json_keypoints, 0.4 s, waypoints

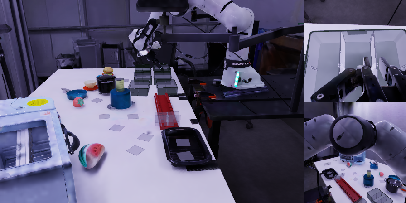R 344 -519 35, -63 -6 -78, -6 100 -2, 23. Camera 500 1313 534, -4 -92 -38, -100 5 0
{"arm": {"points": [419.4, -512.1, 128.2, 345.4, -540.0, 35.5, 342.8, -497.6, 34.5]}}

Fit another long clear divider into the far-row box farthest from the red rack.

{"arm": {"points": [419.8, -509.5, 167.3, 345.5, -536.9, 74.8, 343.0, -494.9, 73.9]}}
